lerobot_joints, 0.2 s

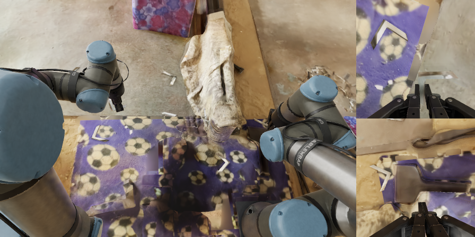R joints -76 -76 -147 -46 90 108, 311 -405 108, 1 -1 -100, -100 8 -1, 1. L joints -97 -107 -124 -38 89 -116, 450 155 58, 1 1 -100, 95 33 1, 12. Camera -5 -1 872, 44 -9 -89, -4 -100 8
{"right_j1.pos": -75.9, "right_j2.pos": -75.6, "right_j3.pos": -147.1, "right_j4.pos": -45.5, "right_j5.pos": 90.4, "right_j6.pos": 108.4, "right_grip.pos": 1, "left_j1.pos": -96.7, "left_j2.pos": -107.3, "left_j3.pos": -124.4, "left_j4.pos": -38.2, "left_j5.pos": 88.9, "left_j6.pos": -115.9, "left_grip.pos": 14}

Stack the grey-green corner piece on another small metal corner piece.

{"right_j1.pos": -76.6, "right_j2.pos": -78.9, "right_j3.pos": -146.1, "right_j4.pos": -43.8, "right_j5.pos": 90.1, "right_j6.pos": 110.0, "right_grip.pos": 38, "left_j1.pos": -96.0, "left_j2.pos": -105.7, "left_j3.pos": -126.9, "left_j4.pos": -37.8, "left_j5.pos": 89.1, "left_j6.pos": -110.5, "left_grip.pos": 0}
